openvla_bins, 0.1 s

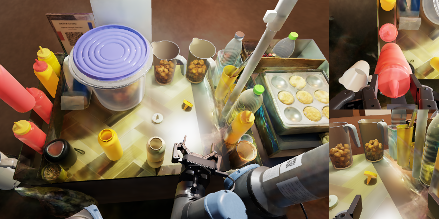R 114 104 687, 24 -63 74, 96 26 -9, 88. L -418 -102 472, -4 50 86, 100 -5 8, 45. Camera 766, 5 -50 -86

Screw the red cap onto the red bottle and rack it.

128 128 128 128 128 128 255 128 128 129 127 127 128 17
